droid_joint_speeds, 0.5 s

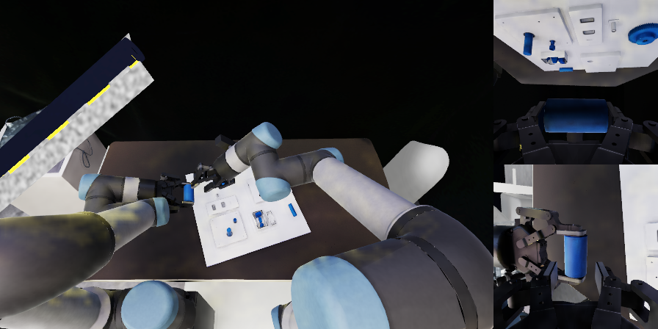R joints -165 -91 126 -132 -45 9, 337 163 213, -11 70 -71, 11 -70 -71, 41. L joints -171 -89 146 -147 -155 -90, 330 211 167, 14 -90 -42, 99 15 0, 58. Camera -87 9 934, 57 2 -82, 1 -100 -1

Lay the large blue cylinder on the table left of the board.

[-0.25, 0.00, 0.20, -0.13, -0.54, -0.40, 0.52, 0.00, 0.00, 0.00, 0.00, 0.00, 0.00, 0.79]
